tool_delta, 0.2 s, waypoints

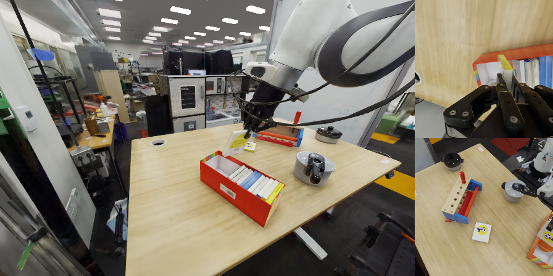R 134 198 430, -26 95 19, 50 30 -81, 13. Camera 406, 1 45 89, 100 -2 0

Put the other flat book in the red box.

R479478507504503488487
